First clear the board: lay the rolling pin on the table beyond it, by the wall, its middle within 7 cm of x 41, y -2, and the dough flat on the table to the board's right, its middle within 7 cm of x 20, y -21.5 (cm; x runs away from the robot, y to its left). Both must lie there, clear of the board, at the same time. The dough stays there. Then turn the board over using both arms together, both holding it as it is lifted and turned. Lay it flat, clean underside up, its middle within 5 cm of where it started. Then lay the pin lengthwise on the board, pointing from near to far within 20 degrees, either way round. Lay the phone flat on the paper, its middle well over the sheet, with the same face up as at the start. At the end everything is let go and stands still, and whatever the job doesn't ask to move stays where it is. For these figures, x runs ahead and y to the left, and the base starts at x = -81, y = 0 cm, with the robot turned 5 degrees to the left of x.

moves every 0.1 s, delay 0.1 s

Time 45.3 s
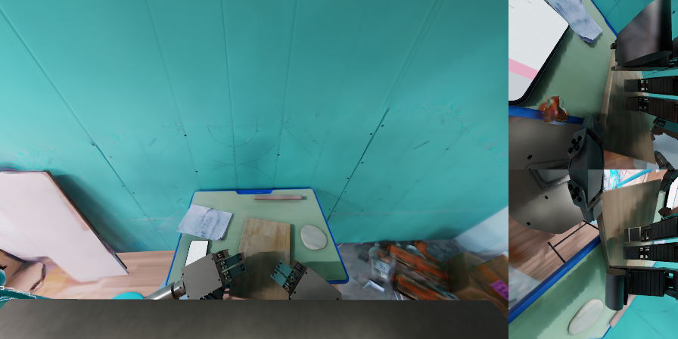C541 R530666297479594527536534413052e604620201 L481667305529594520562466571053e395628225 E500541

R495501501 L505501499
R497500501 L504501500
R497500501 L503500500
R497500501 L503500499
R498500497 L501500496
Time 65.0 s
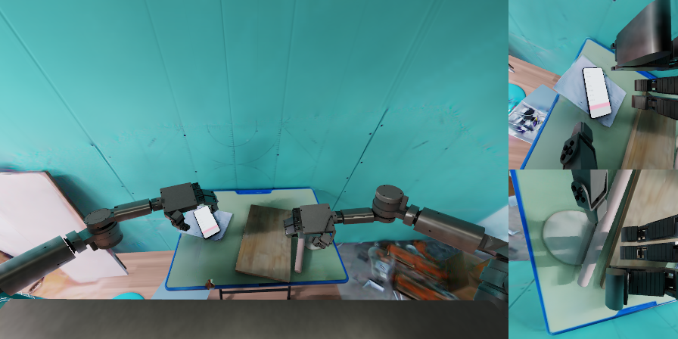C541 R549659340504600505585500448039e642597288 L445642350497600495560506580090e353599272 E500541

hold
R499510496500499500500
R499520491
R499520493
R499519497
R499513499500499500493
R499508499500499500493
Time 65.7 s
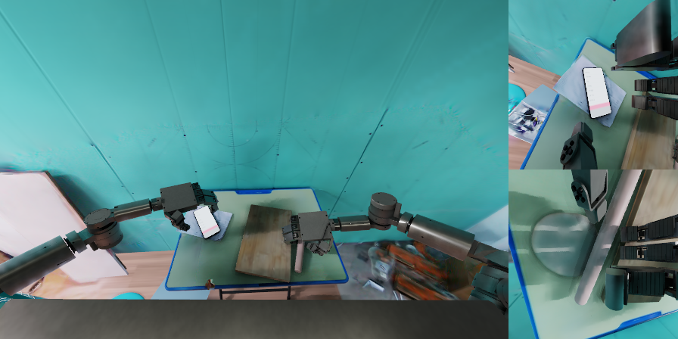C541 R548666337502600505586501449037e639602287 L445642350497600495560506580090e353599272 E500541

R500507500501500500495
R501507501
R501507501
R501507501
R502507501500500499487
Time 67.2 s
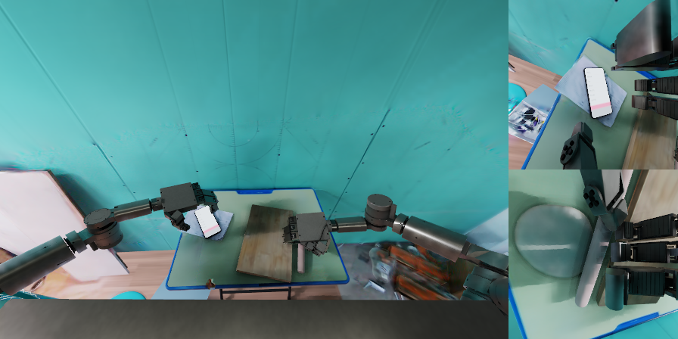C541 R546668337501600506586502449000e637604287 L445642350497600495560506580090e353599272 E500541

hold
hold
R501494500500500500514
R501487500500500500507
R488487503499498500514
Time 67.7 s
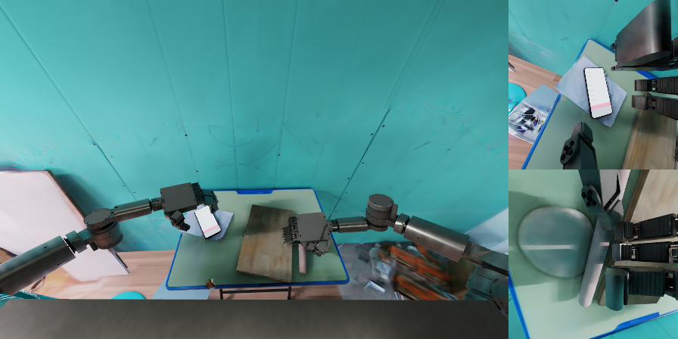C541 R547667337502600506586502449003e637603287 L445642350497600495560506580090e353599272 E500541

R473488505499497501513
R469496506500497501517
R469503506500497501513
R480506504500498501505e477509504
R491507502e486509499
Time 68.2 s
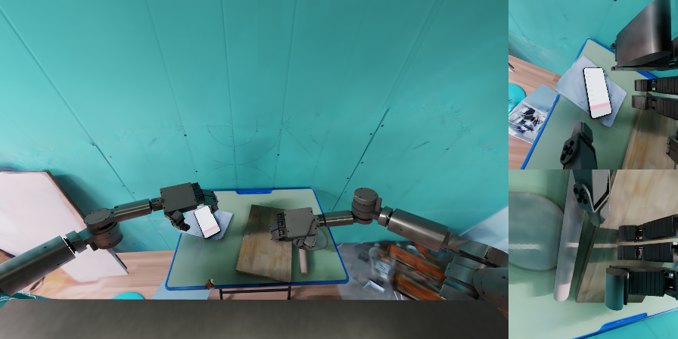C541 R534665339501600505588502453027e629603293 L445642350497600495559506580090e353599272 E500541

R495505502
R496504501
R494503503
R492502504
R491502505
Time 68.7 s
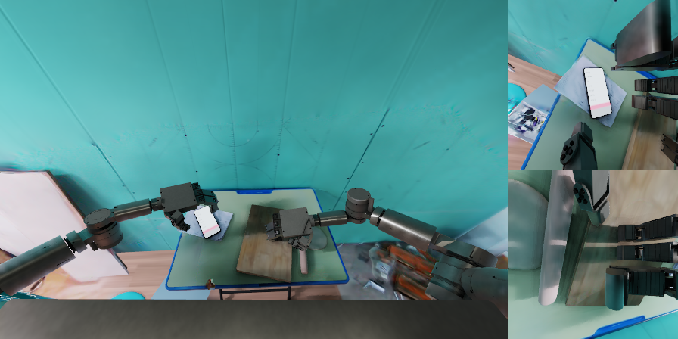C541 R531667340500600504589502454026e623605293 L445642350497600495560506580090e353599272 E500541

R491502506
R491502505
R491502505
R490501506
R489501506
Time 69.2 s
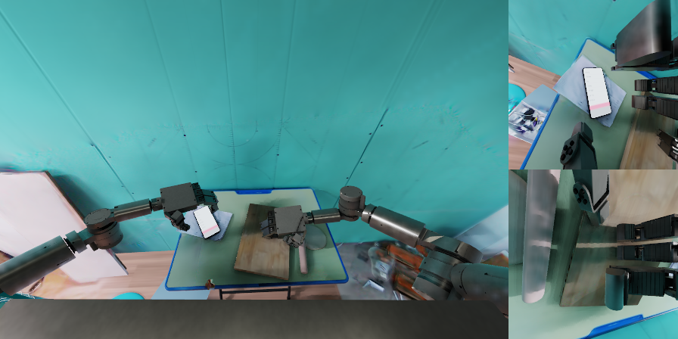C541 R526668343500600504589502454025e617604296 L445642350497600495560506580090e353599272 E500541

R493499505
R500500500500500500500
R500500500500500500500
R499504503
R497500501
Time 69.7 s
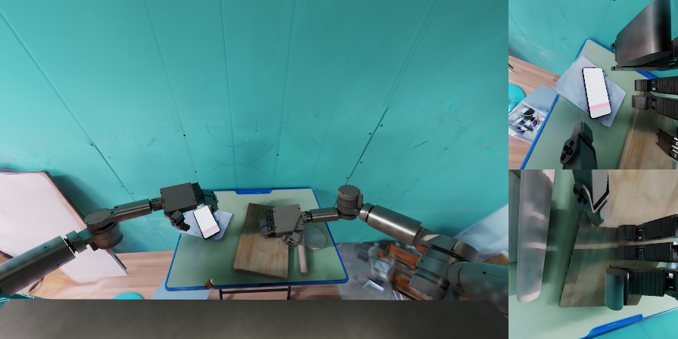C541 R525667344500600503588502453027e616604296 L445642350497600495560506580090e353599272 E500541

hold
hold
R500499500
R500498500
hold
hold
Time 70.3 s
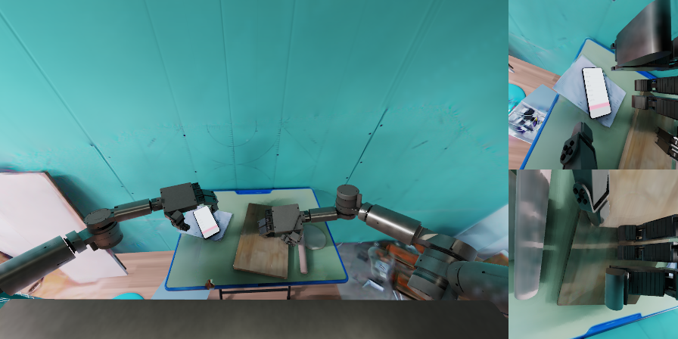C541 R524667344500600504589502454027e615604297 L445642350497600495560506580090e353599272 E500541

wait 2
R500501500
R499502500
R496501501
R494500501
R493500501
R493501502
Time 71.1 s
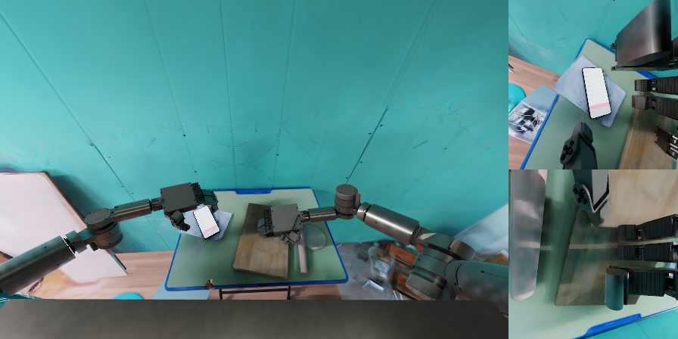C541 R523667344500600504589502454026e614604297 L445642350497600495560506580090e353599272 E500541

R493501502
R493500501
R495497501
R498495500
R501489500
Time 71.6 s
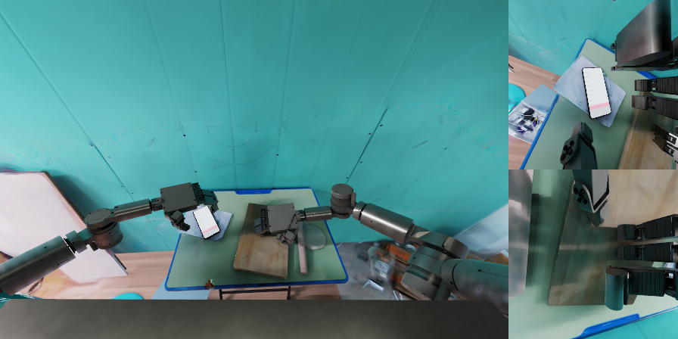C541 R520667345500600504588502453027e612603298 L445642350497600495560506580090e353599272 E500541

R502483500
R520486493500498500505
R538490486501495500505
R550497483501494499507
R553502481500494499506
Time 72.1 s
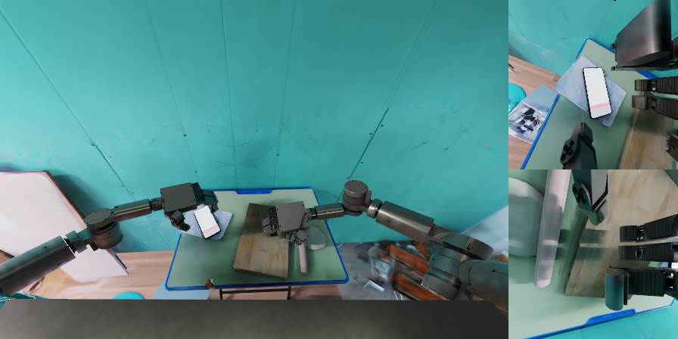C541 R531661341501600505591502458032e623601296 L445642350497600495560506580090e353599272 E500541

R547502483500494500507
R538501486500495500505e520501486
R520501492e510502491
R504501498
hold
